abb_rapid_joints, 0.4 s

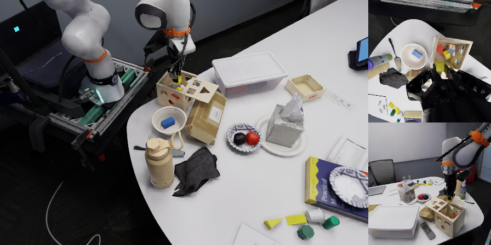R joints 16 -26 -1 -164 0 138 8, 323 89 199, -3 0 -100, -10 100 1, 31. Camera 662 -571 834, -26 56 -79, 91 42 0
MoveAbsJ [16.0,-25.8,-0.9,-164.3,0.2,138.0,8.4], vmax, fine, tool0;
g_MoveTo 30.8;

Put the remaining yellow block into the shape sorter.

MoveAbsJ [20.2,-26.1,1.0,-165.3,0.6,139.4,4.8], vmax, fine, tool0;
g_MoveTo 0.0;
